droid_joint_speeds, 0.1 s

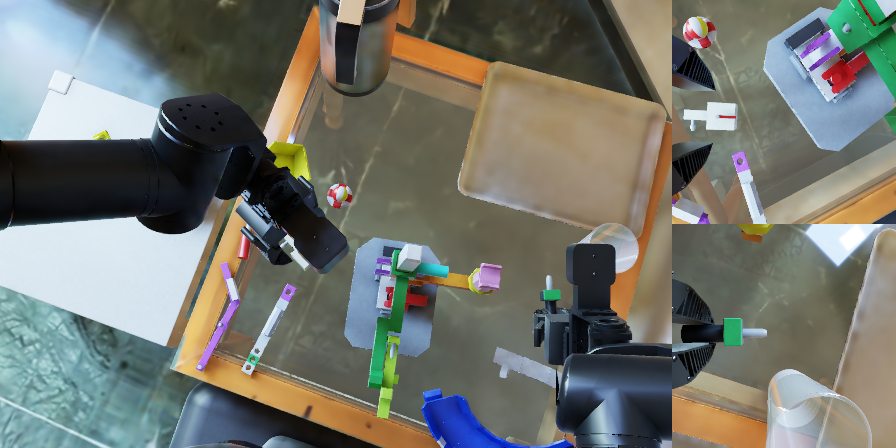R joints 4 -12 12 -90 6 62 17, 325 -249 65, 26 6 -96, 32 -95 3, 15. L joints -45 35 -94 -77 -10 12 -46, 315 119 86, -13 -22 -97, -88 48 1, 45. Camera 172 16 1086, 18 6 -98, 31 -95 0

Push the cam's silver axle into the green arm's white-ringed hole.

[-0.20, 0.18, -0.07, -0.35, 0.85, 0.37, 0.92, 1.00, 0.00, 0.00, 0.00, 0.00, 0.00, 0.00, 0.00, 0.52]
